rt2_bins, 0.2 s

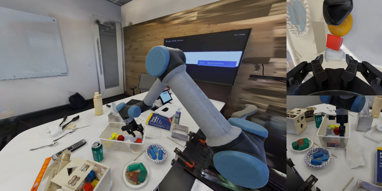R 556 30 50, -32 -32 -89, 78 45 -44, 64. Camera 75 534 645, 62 -71 -34, -74 -67 3

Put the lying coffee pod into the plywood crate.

0 129 129 124 131 124 128 63
